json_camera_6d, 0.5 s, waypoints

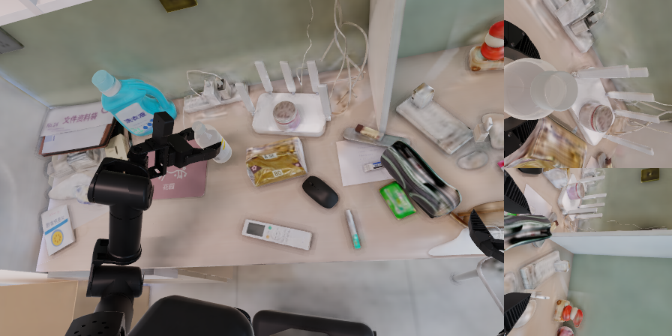R 457 55 637, -19 -73 66, 91 -37 -16, 94. L -114 -84 979, 72 -31 62, 66 59 -47, 65. Camera 939, -29 -36 -89
{"right": {"position": [0.457, 0.055, 0.637], "rotation": [-0.361, -0.570, -0.739, 0.914, -0.374, -0.158], "gripper": 0.094}, "left": {"position": [-0.114, -0.084, 0.979], "rotation": [0.221, -0.744, -0.630, 0.659, 0.590, -0.466], "gripper": 0.065}}

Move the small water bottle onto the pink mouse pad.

{"right": {"position": [0.457, 0.055, 0.637], "rotation": [-0.361, -0.570, -0.739, 0.914, -0.374, -0.158], "gripper": 0.094}, "left": {"position": [-0.123, -0.172, 1.037], "rotation": [0.156, -0.783, -0.602, 0.745, 0.494, -0.449], "gripper": 0.024}}
